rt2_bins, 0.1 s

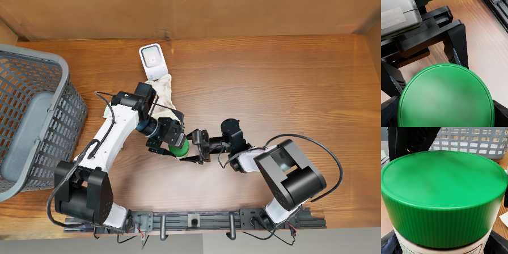R 233 41 98, -3 98 -19, 100 3 -2, 67. L 235 58 152, -28 -65 -71, -92 38 1, 68. Camera 52 18 902, 31 -1 -95, -2 -100 0

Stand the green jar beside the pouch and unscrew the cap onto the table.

0 128 128 128 128 128 128 109 128 128 128 128 128 128 97
